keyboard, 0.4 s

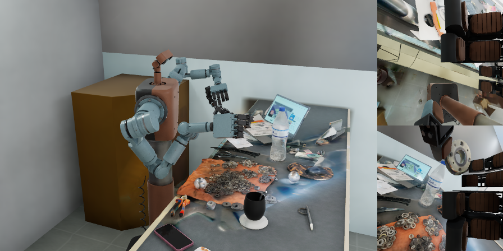R 251 571 1627, 57 31 76, -76 -14 63, 37, tips -68 -72 107, -83 -130 117, -52 -123 110, -14 -82 62, 5 -92 53. L 181 709 2302, 13 99 4, 34 0 -94, 82, tips -75 65 113, -92 160 115, -68 171 112, -12 83 61, 8 92 54. Base. Head -6 49. Camera 850, 0 34 94, 100 0 0

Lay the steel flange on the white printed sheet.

R> x3 B -4 12 1.7
